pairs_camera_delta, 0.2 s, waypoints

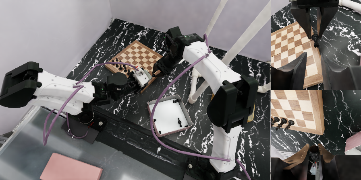R 103 -81 721, -24 25 94, 63 78 -5, 17. L 49 -54 688, 79 -44 43, 53 84 -10, 26. Camera 712, 1 -49 -87

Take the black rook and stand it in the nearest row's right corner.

R: position x=-4 y=-9 z=+9 rotation rx=-1.4 ry=+0.3 rz=+5.0 grip=-6 | L: position x=+3 y=-8 z=+3 rotation rx=+0.2 ry=+0.1 rz=-1.3 grip=-1
